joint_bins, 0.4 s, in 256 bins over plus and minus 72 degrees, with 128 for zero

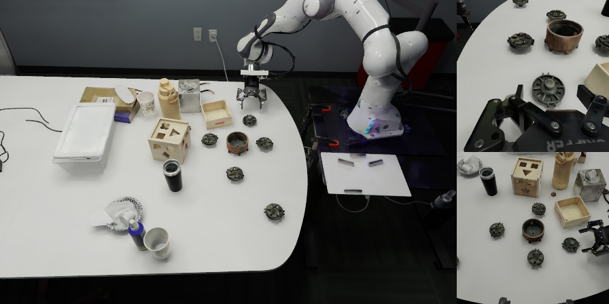R joints -54 66 16 -87 25 109 29, 469 -196 60, -1 84 -55, 100 1 -1, 88. Camera 533 977 1140, 3 -64 -77, -100 -4 0

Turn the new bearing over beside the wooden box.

127 135 129 138 128 120 129 255
